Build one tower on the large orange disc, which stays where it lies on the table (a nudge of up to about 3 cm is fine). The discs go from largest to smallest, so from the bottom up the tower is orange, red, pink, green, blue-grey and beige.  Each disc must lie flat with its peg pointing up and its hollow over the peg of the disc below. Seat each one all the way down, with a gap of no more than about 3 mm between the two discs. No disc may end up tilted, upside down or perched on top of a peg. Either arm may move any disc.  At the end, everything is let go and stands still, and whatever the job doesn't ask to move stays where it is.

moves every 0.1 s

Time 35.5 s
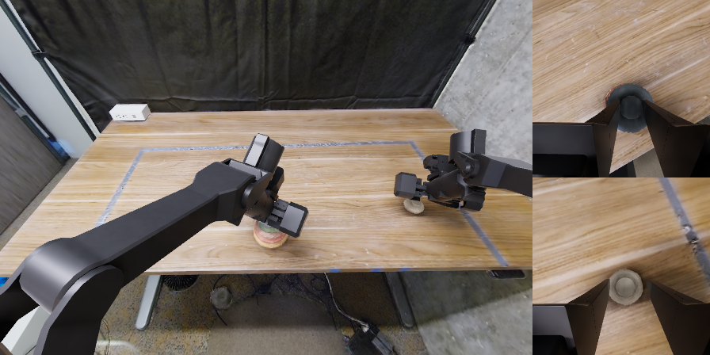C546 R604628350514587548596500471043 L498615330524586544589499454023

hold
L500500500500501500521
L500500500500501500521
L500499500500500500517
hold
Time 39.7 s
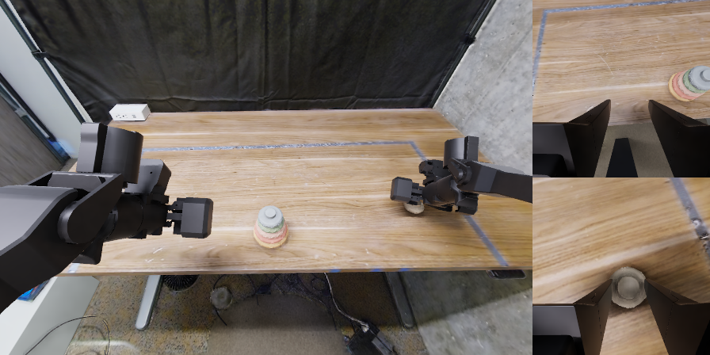C546 R603633350514587548596500472031 L451594315505581558600499492043

R501503500500500500473
R500502500500500500484
R500502499500500500489
R500497499500500500489
R500493499500500500489
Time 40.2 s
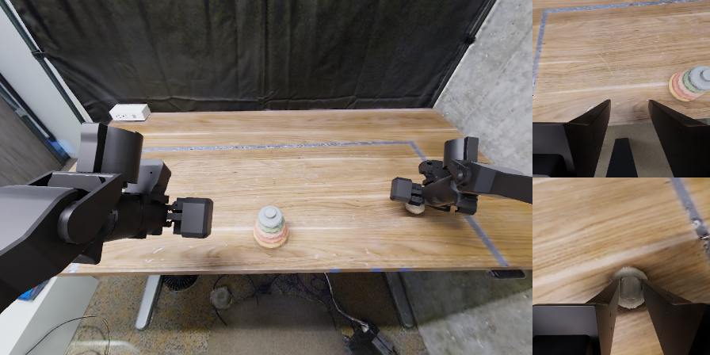C546 R603633350514587548596500472022 L451594315505581558600499492043

R500485499
R500477500
R497478499
R493482499
R495491499
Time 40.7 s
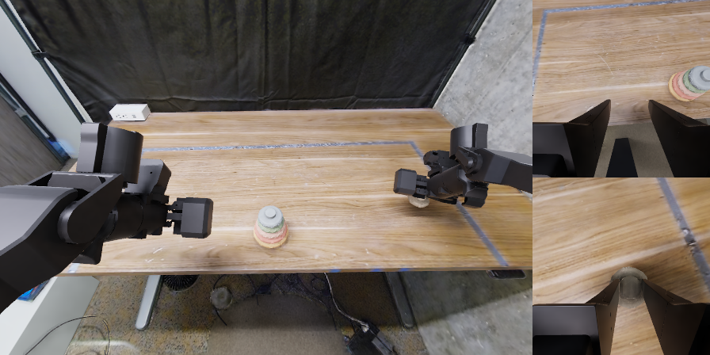C546 R601624350514587548596500472022 L451594315505581558600499492043

R498496500
hold
hold
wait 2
R493499502500499500490
R472495507500494500490
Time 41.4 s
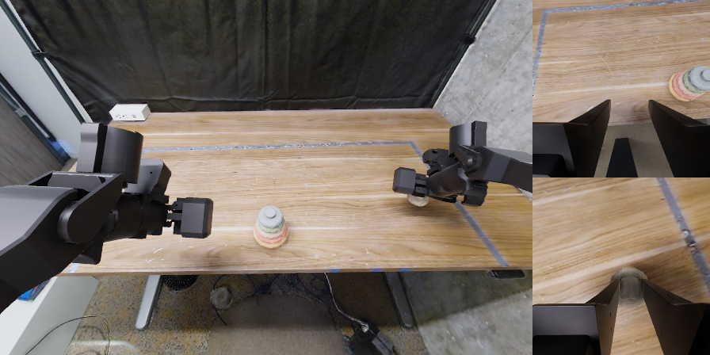C546 R599623351514587548596500473022 L451594315505581558600499492043

R445490512500487500490
R418487512500480500490
R398484507500475500490
R384481497500472501490
R377480485500471500490
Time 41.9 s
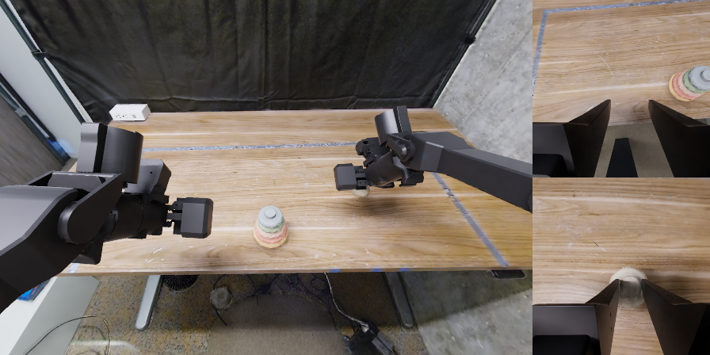C546 R553616353494587549599500511022 L451594315505581558600499492043

R377481472500470500490
R385480461500471500490
R402482455500474500490
R419484455500478500490
R441489461500483500490
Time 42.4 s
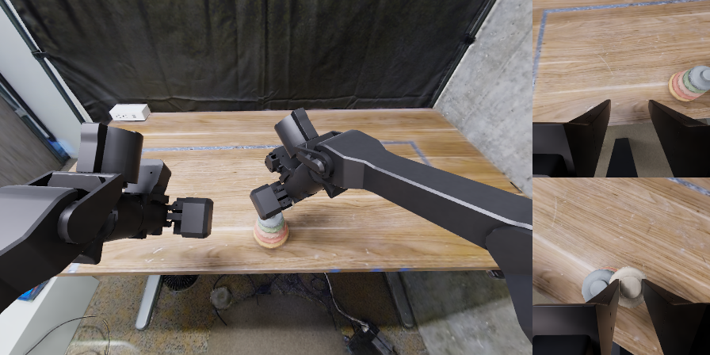C546 R503608334473587542585501553022 L451594315505581558600499492043

R466493475500489500490
R487497490500496500490
R498499499
hold
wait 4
R500503501
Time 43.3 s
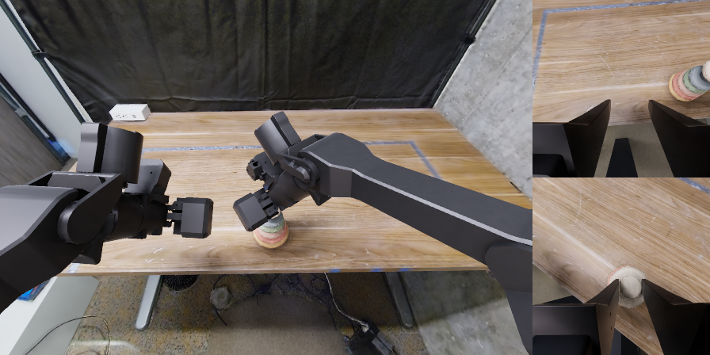C546 R497606329470587540581501559022 L451594315505581558600499492043

R500508500
R500510499
R500509500
R500507500
R500506500
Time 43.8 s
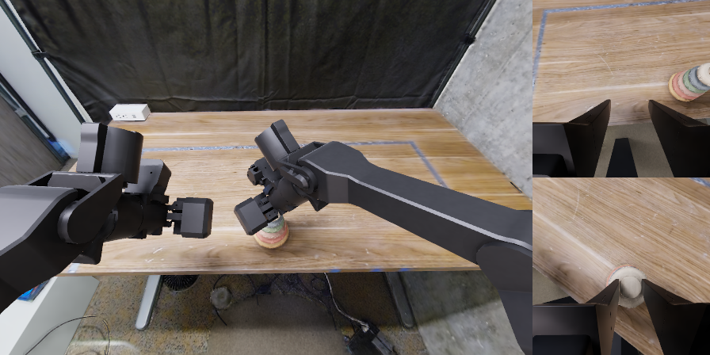C546 R497610329470587540581501559022 L451594315505581558600499492043

R500505500
R500504500
hold
hold
R501501499500500500523
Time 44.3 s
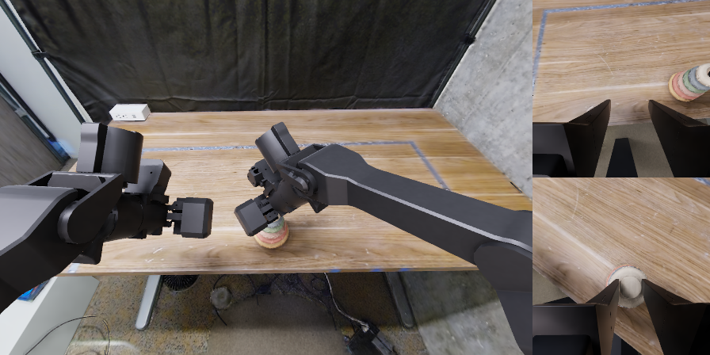C546 R497611330470587540581501558024 L451594315505581558600499492043

R500500499500500500523
R499500499500499500518
R500497500
R501495500
R500491500
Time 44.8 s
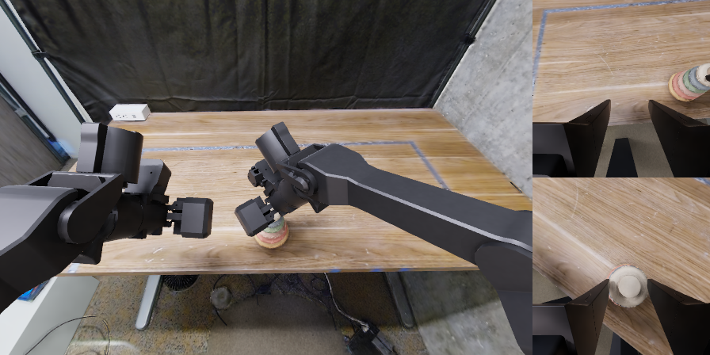C546 R497610329471587540581500559043 L451594315505581558600499492043

R501486500
R501483500
R500488500
R500495500
hold
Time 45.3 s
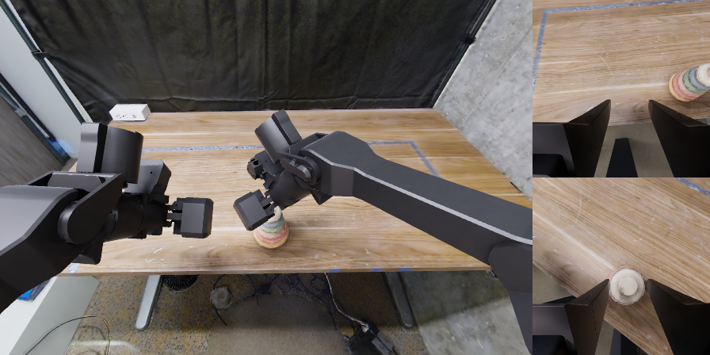C546 R497606329470587540581500559043 L451594315505581558600499492043

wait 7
R505497500500501500500
R521493497500504500500
R541486494502508501500
R557483488502511502500
R565484482503512501500
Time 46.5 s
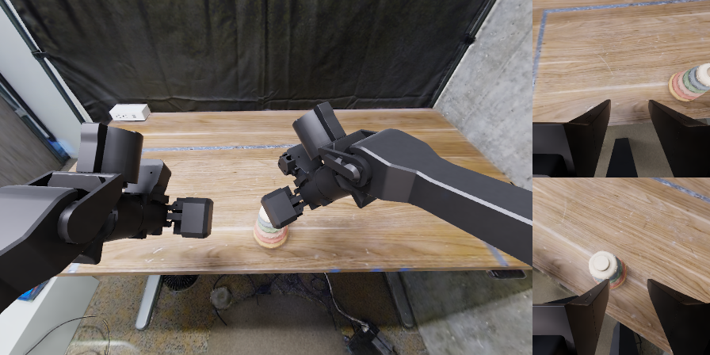C546 R514599326474585546587500549043 L451594315505581558600499492043

R566488477503513501500
R562493473503513501500
R554497473502512501500
R541500477502509501500
R524501485501506501500
